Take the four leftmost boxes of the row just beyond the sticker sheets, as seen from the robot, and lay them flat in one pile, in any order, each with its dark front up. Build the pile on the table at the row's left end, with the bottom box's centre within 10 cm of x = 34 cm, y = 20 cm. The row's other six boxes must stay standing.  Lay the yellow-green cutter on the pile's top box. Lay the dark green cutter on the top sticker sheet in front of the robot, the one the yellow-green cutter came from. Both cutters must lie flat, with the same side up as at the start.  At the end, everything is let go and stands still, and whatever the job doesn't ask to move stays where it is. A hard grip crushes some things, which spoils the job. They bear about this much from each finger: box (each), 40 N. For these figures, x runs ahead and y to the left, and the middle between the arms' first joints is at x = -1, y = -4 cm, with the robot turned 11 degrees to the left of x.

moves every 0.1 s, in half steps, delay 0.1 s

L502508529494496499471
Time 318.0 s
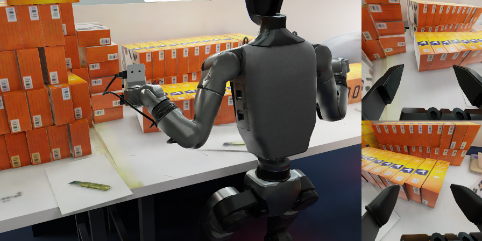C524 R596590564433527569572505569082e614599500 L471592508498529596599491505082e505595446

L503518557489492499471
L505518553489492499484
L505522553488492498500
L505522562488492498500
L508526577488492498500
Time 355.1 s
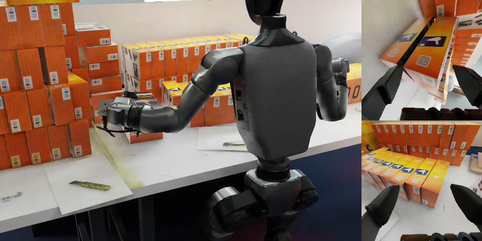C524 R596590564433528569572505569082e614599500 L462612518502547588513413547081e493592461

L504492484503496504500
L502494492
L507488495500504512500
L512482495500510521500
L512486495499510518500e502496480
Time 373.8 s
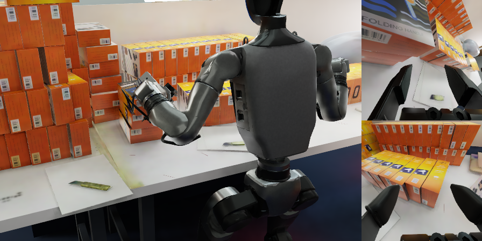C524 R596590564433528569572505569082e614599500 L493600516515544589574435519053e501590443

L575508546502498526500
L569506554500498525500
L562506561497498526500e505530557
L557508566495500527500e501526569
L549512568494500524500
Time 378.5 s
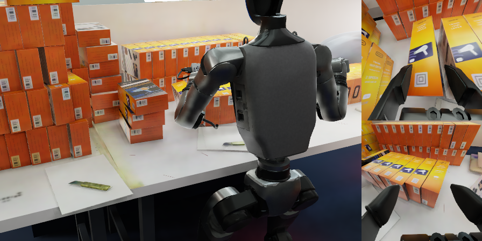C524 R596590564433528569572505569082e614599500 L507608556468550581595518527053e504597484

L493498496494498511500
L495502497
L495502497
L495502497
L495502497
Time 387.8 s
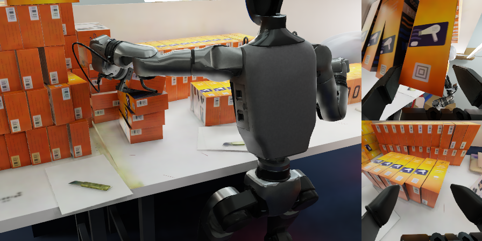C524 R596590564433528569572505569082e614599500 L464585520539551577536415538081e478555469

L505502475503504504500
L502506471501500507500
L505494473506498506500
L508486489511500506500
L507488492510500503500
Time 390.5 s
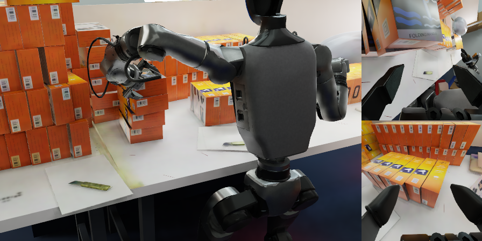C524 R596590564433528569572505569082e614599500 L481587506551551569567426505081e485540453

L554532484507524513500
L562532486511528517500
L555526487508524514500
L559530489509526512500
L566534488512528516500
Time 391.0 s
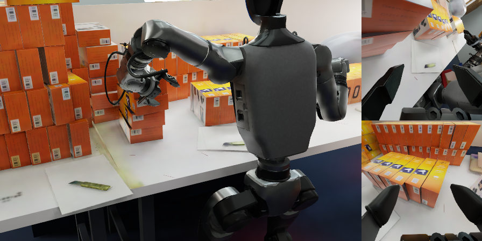C524 R596590564433528569572505569082e614599500 L493592504558551564573433487081e487538451

L556528490509524512500
L559530492511528513500
L567536494512532516500e488522500
L558530493510526510500
L559532492508528511500
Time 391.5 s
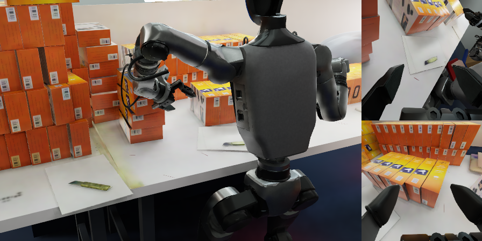C524 R596590564433528569572505569082e614599500 L506597505565551557575445464081e485541452

L567540491508532514500
L558530493509528509500
L557530495510528510500
L565534497513532514500
L553526495510528510500
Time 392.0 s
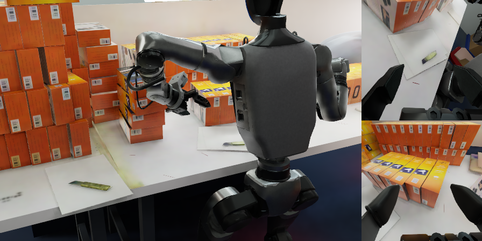C524 R596590564433528569573505569082e614599500 L517605505570553548571455446081e482547455

L553526495511530513500
L562532500513534514500
L576538503516542516500
L571538504519542520500
L566540504520542522500
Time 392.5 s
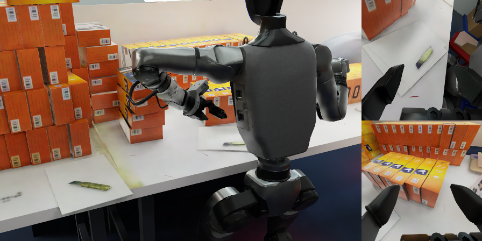C524 R596590564433528569573505569082e614599500 L531612507575556535559468426081e479558463

L565540506520544522500
L561540506518544521500
L553542507517542523500
L544542503517540523500
L536540501515536522500e521544546
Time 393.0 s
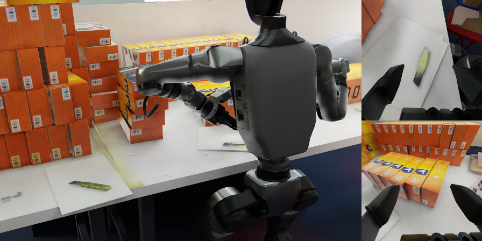C524 R596590564433528569573505569082e614599500 L544620510575563520536486408081e480570475

L523530499511528517500e516532529
L518522501512526516500
L514518503513526514500
L518518501512526511500
L514516496509522509500
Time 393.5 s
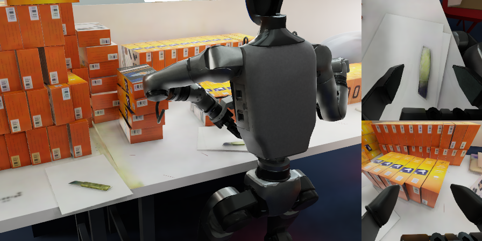C524 R596590564433528569573505569082e614599500 L548626511571569512520496402081e484575482

L509514496506516506500
L505514496503510504500
L506514494502508501500
L508514493503506499500
L508508493503506499500
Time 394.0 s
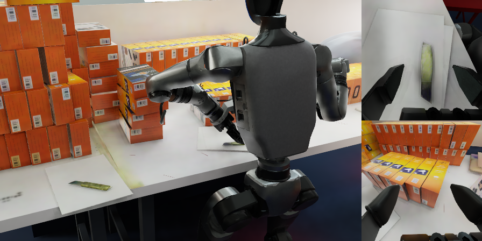C524 R596590564433528569573505569082e614599500 L548630511569571509516498401081e485577484

L508502493503506499500
L508498493503506499500
L510496494503506499500
L510496494503508499500
L510496494503506499500
L507496495503506499500
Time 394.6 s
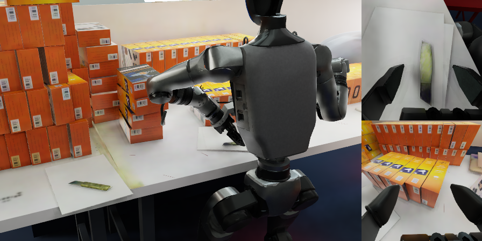C524 R596590564433528569573505569082e614599500 L549631511569571509514498401081e485578484

L505496496
hold
hold
hold
hold
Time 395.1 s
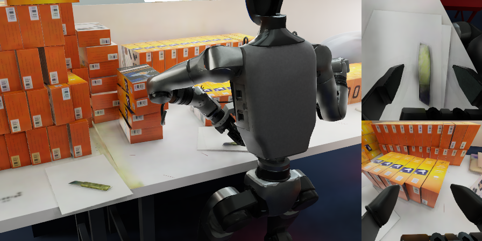C524 R596590564433528569573505569082e614599500 L549630510570571508513499401081e486578484

L500518504500502500460
L500534509500502500460
L496532507500502500460
L495518502499500502460
L497506501499500502465
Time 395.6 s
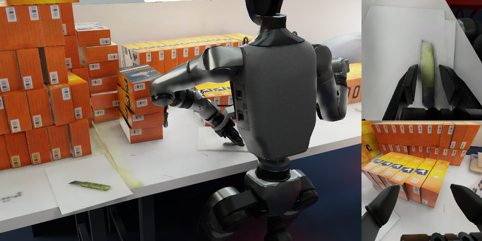C524 R596590564433528569573505569082e614599500 L549634511570571508511500401021e487580485

L498504499497500501480
L498504499497498501480
L498504499497498501480
hold
L498504499
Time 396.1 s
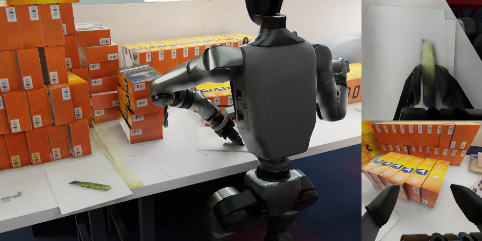C524 R596590564433528569573505569082e614599500 L549634511570571507511500401021e487579485

L498484499
L498464499
L500440500
L508422502
L481408510502486496490
L456396517502470496490
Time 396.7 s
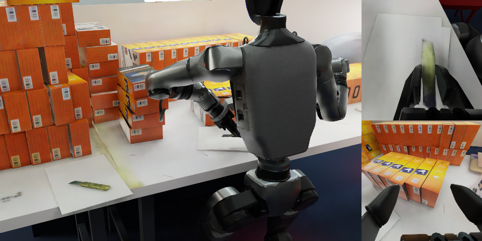C524 R596590564433528569573505569082e614599500 L547625512568573508513499401021e484574484

L436390524499460497490
L435390526500460496490
L428394527500458496490e486432433
L426398528499458497490e495438434
L419400531501456498490
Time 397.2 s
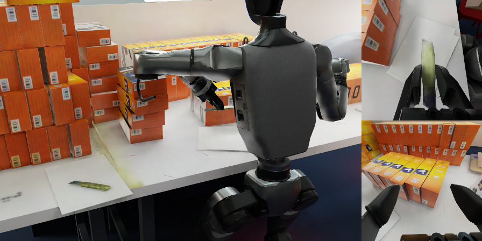C524 R596590564433528569573505569082e614599500 L528602518559574530547499412021e479556471

L415402535503456499490
L407408536504454497490
L405412537504454497490
L410426535504458497490
L419440531504464497490
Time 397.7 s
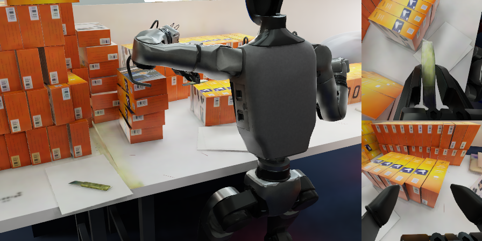C524 R596590564433528569573505569082e614599500 L508584525545575548573500432021e480547462

L425448529504468497490
L445460522504478500490
L439468524506476501490
L430472528506474501490
L416468532509470500490
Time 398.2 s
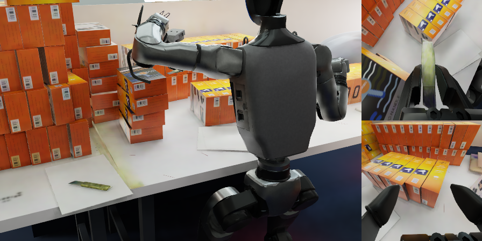C524 R596590564433528569573505569082e614599500 L495578529536575556585498448021e480546463

L436474524508478502490
L435484523508476502490
L428490527506474501490
L416492529507470499490
L434492521506478501490
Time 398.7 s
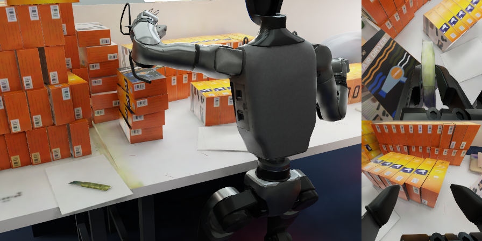C524 R596590564433528569573505569082e614599500 L482576533526574562593498462021e479547465

L442496518506478501490
L447500517506478501490
L449500518506478501490
L453500515505480503490
L461498513505484503490
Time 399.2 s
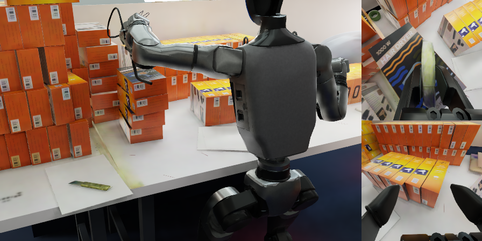C524 R596590564433528569573505569082e614599500 L470578537516573566598498479021e479549469

L470496509505488503490
L481500506505494503490e498512504
L490504506e497514501
L494498506508498502490
L495490509510500503490
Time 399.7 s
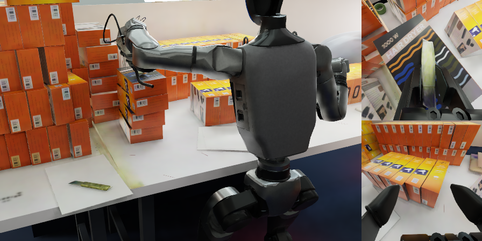C524 R596590564433528569573505569082e614599500 L467582537512574566599498484021e479551470

L496496507508500502490
L496494507508500502490
L497492505506500501490
L498490504
L496490503
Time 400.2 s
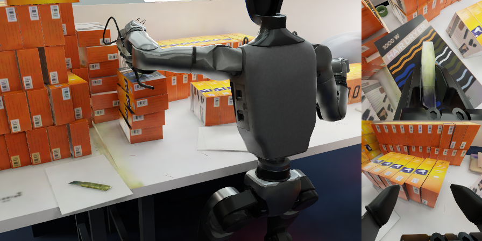C524 R596590564433528569573505569082e614599500 L467583538512573567599500483021e478552470

L496490503
L496490503
L499492502
L497492501
L499494502
L499496502
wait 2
L500498500500500500540
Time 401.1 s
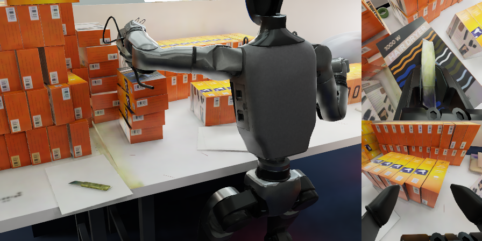C524 R596590564433528569573505569082e614599500 L466582538512572568599500483021e478551469

L500498500500500500540
L500498500500500500540
L500500500500498500532
L500500500500498500518
L500500500500500500507
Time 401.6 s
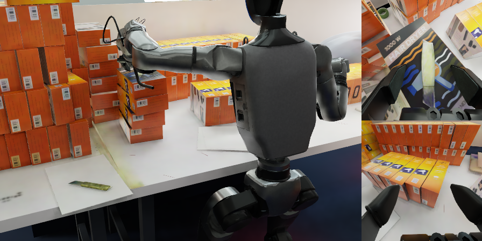C524 R596590564433528569573505569082e614599500 L466582538511572569599500484080e478551469

hold
hold
hold
L500488500
L500474500
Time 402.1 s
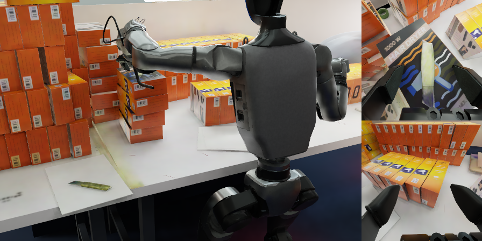C524 R596590564433528569573505569082e614599500 L467581538512571569599500483080e479550472

L481454517486488497500
L462444536473476495500
L459462525473458492500
L454490497474446493500
L472518460493450492500
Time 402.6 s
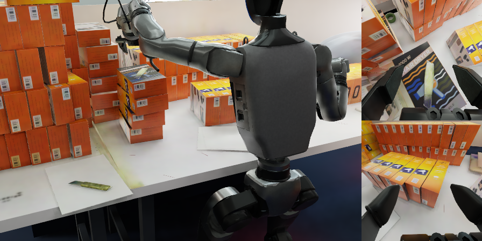C524 R596590564433528569573505569082e614599500 L462569544503577564600494502080e481547481

L490526440511458497500
L509512450517478498500
L527476467530494500500
L514480453531494501500
L510496432531490501500
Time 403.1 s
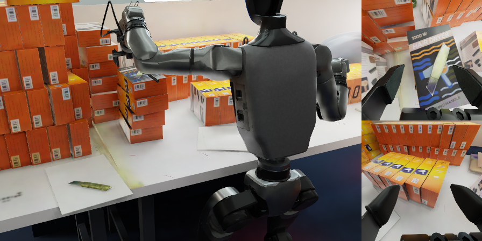C524 R596590564433528569573505569082e614599500 L459579529489575565596492526080e479556469

L515470465533496502500e511510413
L507454467539498503500e514524428
L496460457539496503500
L490476435538492502500
L483474447527492508500
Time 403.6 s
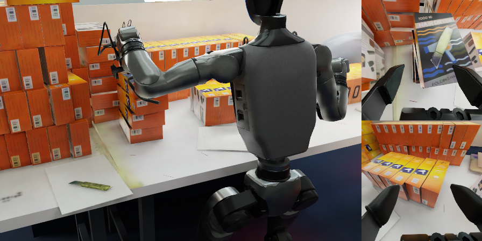C524 R596590564433528569573505569082e614599500 L460579517488559580594482528080e482565451

L481488444518486505500
L481504435513482501500e534524446
L482518421512478495500e545526435
L487504445512484500500
L487510454506484501500
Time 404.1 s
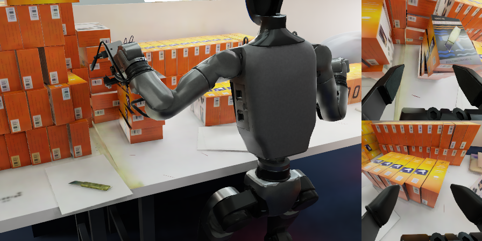C524 R596590564433528569573505569082e614599500 L456580503477550584589477538080e490574440

L484534446497478501500
L482552433492474498500
L488538450492480498500e533506468
L487538452488482500500
L488546448488480500500
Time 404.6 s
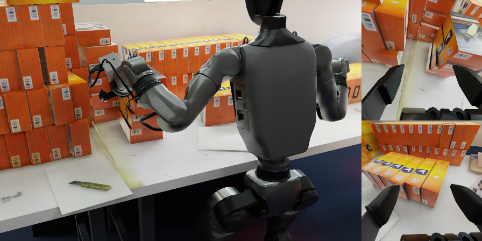C524 R596590564433528569573505569082e614599500 L453587492464552578582477553080e497578434

L488556439488476498500
L490546451487482499500
L492548452485484499500
L490554444482480499500
L489564432481476497500
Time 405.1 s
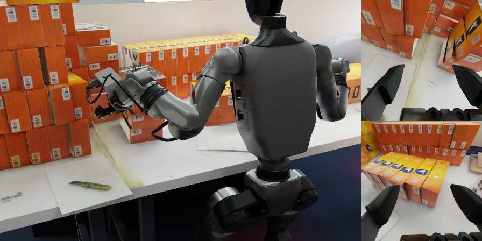C524 R596590564433528569573505569082e614599500 L450597481453557568572479567080e504580431

L492548448485482499500
L492550448485482499500
L492556441482480499500
L491564429479476497500
L492548443483482498500
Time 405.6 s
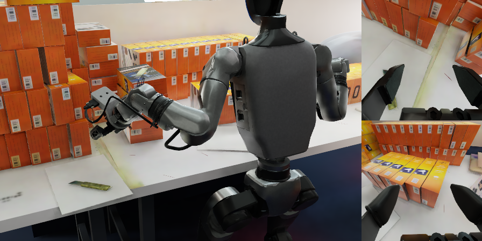C524 R596590564433528569573505569082e614599500 L447607469444562554560485579080e509583429

L492550443483482498500
L493556437481480497500
L494564428480476496500
L495548443483482498500
L497546448485484499500
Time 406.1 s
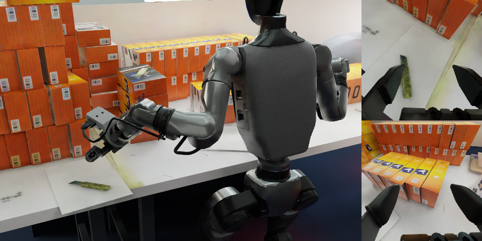C524 R596590564433528569573505569082e614599500 L444618458437567539546492588080e512585429

L497544451486484497500
L499544452486484497500
L501536457486488497500
L502530462488490498500
L504526468490492497500
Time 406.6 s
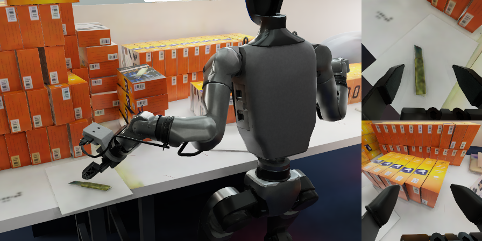C524 R596590564433528569573505569082e614599500 L443625451434570529537496593080e513587430

L504522472490494497500
L505516478492496498500
L507516483492500498500
L507518488494500499500
L508522490495502497500
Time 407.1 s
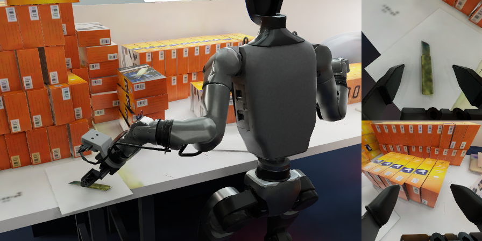C524 R596590564433528569573505569082e614599500 L442628448434571524533499594080e513588431

L507520492
L508516490495502497500
L508508490494502499500
L508504490494502499500
L509504491494502499500
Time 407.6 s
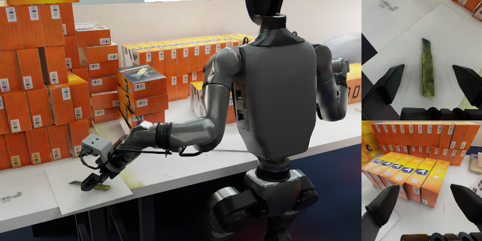C524 R596590564433528569573505569082e614599500 L442630448434571525533498594080e513588432

L509504491494502499500
L509504491494502499500
L507502492
L503502495
hold
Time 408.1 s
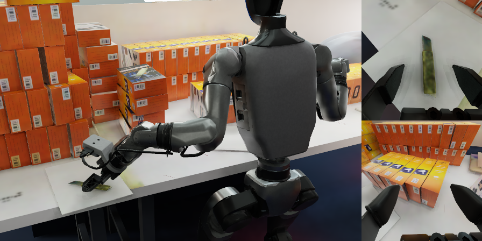C524 R596590564433528569573505569082e614599500 L443631447434571524534500594080e514588432

hold
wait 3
L499518502500494500460
L498534504500490500460
L498530504500490500460
L498514499500496500460
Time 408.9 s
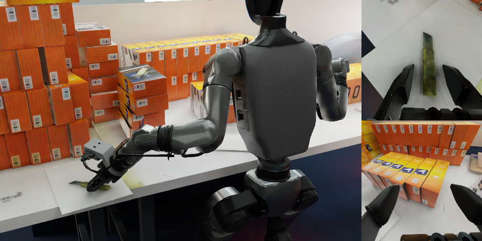C524 R596590564433528569573505569082e614599500 L442634447432571520530501595035e514590433

L504508502502500496466
L505508503502500496480
L505508503500500496480
L505508503500500496480
L507508504
L505508503
L504486505
L504466502
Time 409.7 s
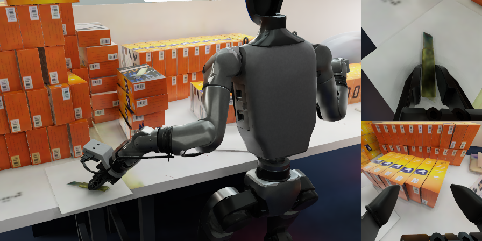C524 R596590564433528569573505569082e614599500 L442634447432571520530502595021e514589433

L502442501
L493420501
L503422524503516506490
L521434541503534504490
L535454558503540504490
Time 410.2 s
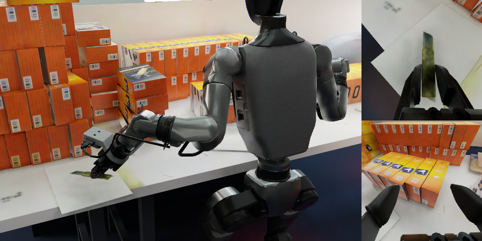C524 R596590564433528569573505569082e614599500 L446624449438574524537501593021e514586429

L540464568504540502490
L539476562504534502490
L543486558504530502490
L548490563504530502490
L555492567504532502490
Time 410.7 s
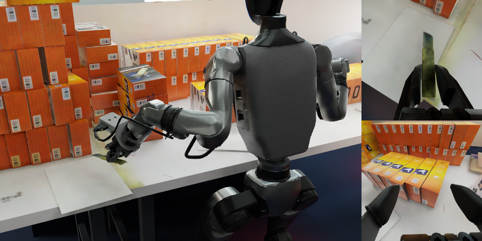C524 R596590564433528569573505569082e614599500 L456621462447575540559500580021e517583426

L534490546503522504490
L538496544504522502490
L545498547502524501490
L557500559501530503490
L539496542502522505490
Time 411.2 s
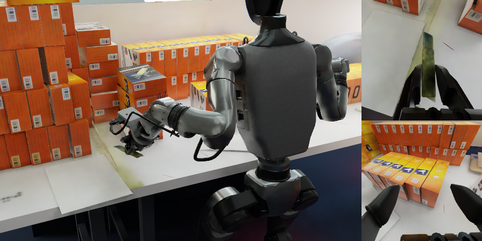C524 R596590564433528569573505569082e614599500 L467621473457575551574497567021e519583426

L541500541503522504490
L548502545503524504490
L560504553503528504490
L542500539503522504490
L544500540503522504490
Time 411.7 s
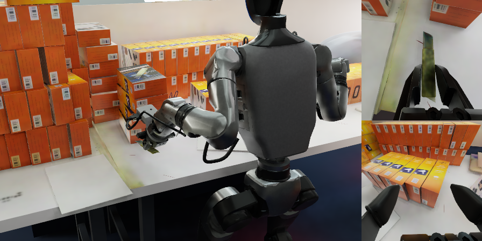C524 R596590564433528569573505569082e614599500 L477623481466575557584497555021e521583426

L553504545504524502490
L564504553505530503490
L546502541505522503490
L548500542505524503490
L556500547505526503490
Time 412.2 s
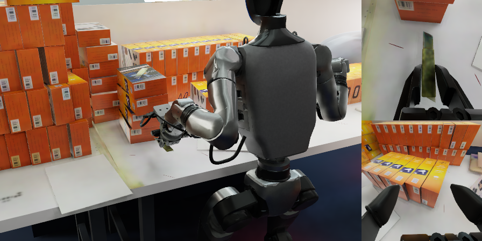C524 R596590564433528569573505569082e614599500 L489625490477575563592496539021e520584427

L568502555507532504490
L550500541505522503490
L552500542506522501490
L559498546506526501490
L571500553506532501490e469516524
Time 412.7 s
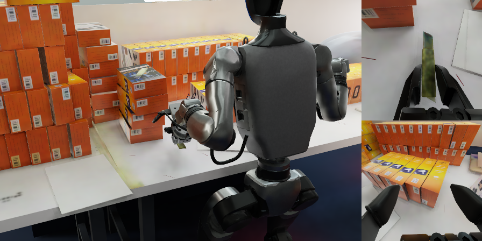C524 R596590564433528569573505569082e614599500 L501627499489573567598496520021e517587429

L554498539506522501490e473510517
L558498536504522500490
L566496543505524498490
L578496549505530498490
L557494533504522500490
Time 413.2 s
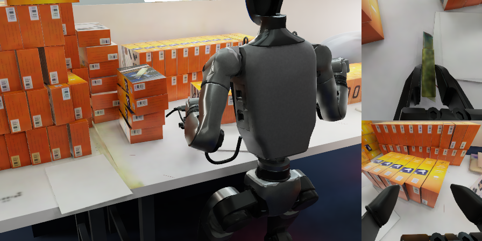C524 R596590564433528569573505569082e614599500 L514628509501572570600497501021e512591436

L560494528503522499490
L568492535503526499490
L581490544505530498490
L561494526503522499490
L563496523502524501490
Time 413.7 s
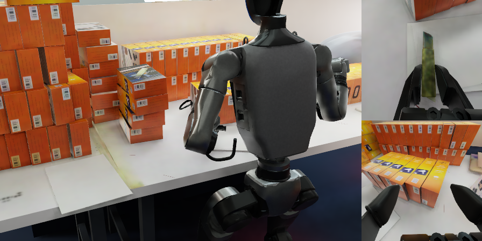C524 R596590564433528569573505569082e614599500 L526627515513572568599498483021e511598446

L566494529502528501490
L573492533504530500490
L552496517501520498490
L545500513503520499490
L543500517503524499490e481502540
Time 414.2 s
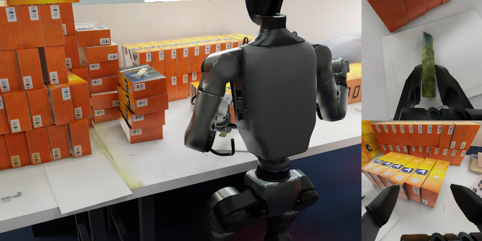C524 R596590564433528569573505569082e614599500 L536628520522572565595499469021e511601456

L542498519504526500490e479500543
L543498512502522496490
L535496508502516496490
L524500506504510497490
L516504504505506496490
